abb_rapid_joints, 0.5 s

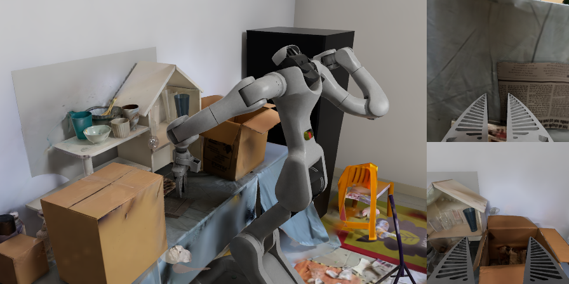R joints -125 -9 140 -167 140 -67 1, 263 -324 565, 93 3 -37, 2 -100 -2, 118. L joints 16 38 81 -87 39 -22 -65, 491 95 34, 11 -8 -99, -27 96 -11, 39. Camera -683 1458 956, 55 -76 -34, -81 -58 0
T_ROB_R: MoveAbsJ [-124.5,-8.8,139.8,-167.0,140.3,-66.7,0.6], vmax, fine, tool0;
T_ROB_R: g_MoveTo 118.5;
T_ROB_L: MoveAbsJ [16.2,38.4,81.0,-86.6,39.4,-21.6,-65.4], vmax, fine, tool0;
T_ROB_L: g_MoveTo 39.3;

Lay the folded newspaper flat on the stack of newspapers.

T_ROB_L: MoveAbsJ [13.5,38.3,85.7,-86.1,38.1,-19.7,-62.9], vmax, fine, tool0;
T_ROB_L: g_MoveTo 40.0;
